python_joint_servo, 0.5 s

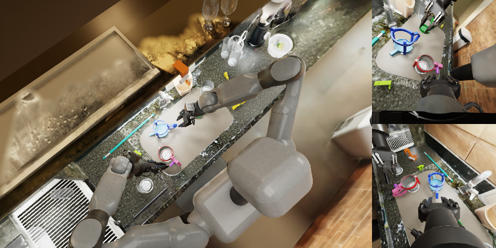R joints 67 52 -118 117 104 -21 -3, 440 -51 108, 23 44 -87, 89 -46 1, 39. L joints -69 -41 132 -110 -84 19 49, 290 148 105, -29 -60 -75, -83 -23 51, 22. Camera 132 133 1272, 23 -18 -96, -62 -79 0
right.servo_j([1.173, 0.899, -2.060, 2.042, 1.810, -0.373, -0.055])
right.gripper.move(0.039)
left.servo_j([-1.205, -0.719, 2.301, -1.915, -1.461, 0.331, 0.849])
left.gripper.move(0.022)

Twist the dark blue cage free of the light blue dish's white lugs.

right.servo_j([1.111, 0.929, -2.054, 2.005, 1.791, -0.332, -0.048])
right.gripper.move(0.034)
